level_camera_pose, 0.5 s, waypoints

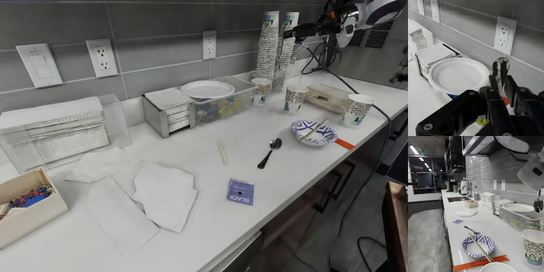R 315 89 840, -96 25 12, 12 -3 99, 16. Camera 405, 0 55 84, 100 0 0
R579522460404525512512497599016

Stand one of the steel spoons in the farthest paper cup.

R566532478404525513514500599000
